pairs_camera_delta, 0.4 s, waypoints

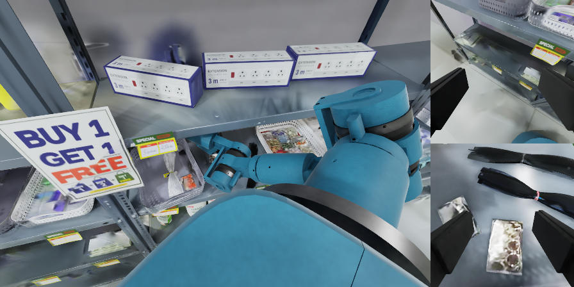R 30 23 958, 63 48 61, 11 72 -68, 60. L -562 429 498, -58 6 81, 66 -54 52, 72. Base. Head -49 46. Camera 772, 0 -69 -72

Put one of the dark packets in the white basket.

R: position x=-13 y=+21 z=+13 rotation rx=-0.9 ry=-0.1 rz=+8.5 grip=-1 | L: position x=+0 y=+0 z=+0 rotation rx=+0.2 ry=+0.0 rz=+0.0 | base forward=+0 left=+0 turn_left=+0.0 | head pan=+0.1 tilt=+0.0
